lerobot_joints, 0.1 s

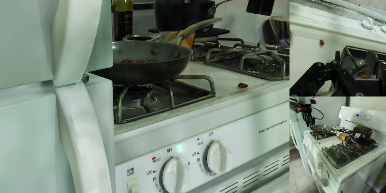R joints 11 -25 12 -144 14 127 4, 398 199 155, 9 15 -98, -19 97 13, 50. Camera 59 774 209, 69 -65 -30, -68 -73 0
{"j1.pos": 11.5, "j2.pos": -25.3, "j3.pos": 11.7, "j4.pos": -143.9, "j5.pos": 13.9, "j6.pos": 126.6, "j7.pos": 3.6, "grip.pos": 56}

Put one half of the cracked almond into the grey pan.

{"j1.pos": 10.5, "j2.pos": -17.6, "j3.pos": 10.7, "j4.pos": -142.3, "j5.pos": 9.2, "j6.pos": 129.4, "j7.pos": -4.0, "grip.pos": 43}
